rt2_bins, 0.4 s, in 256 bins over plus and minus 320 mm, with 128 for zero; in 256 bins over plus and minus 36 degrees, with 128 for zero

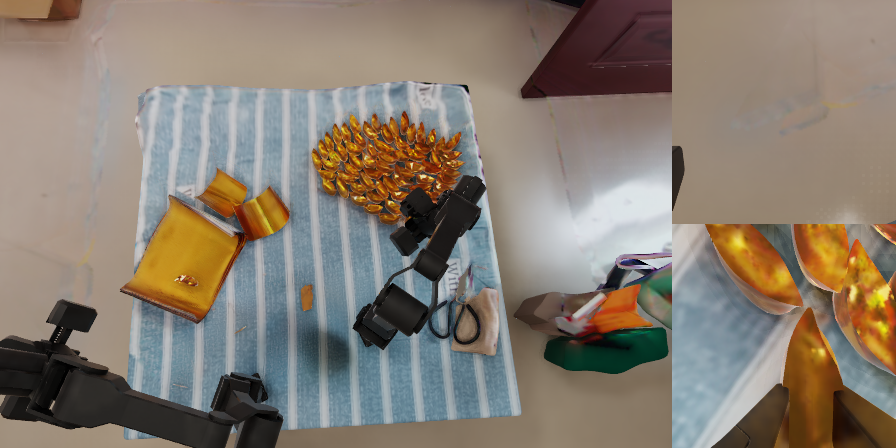R 179 -368 63, 31 12 -94, 23 -97 -5, 13. L 233 398 301, 55 53 -64, 69 -72 -1, 86. Camera 13 -69 1062, 24 -12 -96, -44 -90 0

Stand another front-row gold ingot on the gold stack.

0 126 132 135 128 128 128 212 128 128 128 128 128 128 0
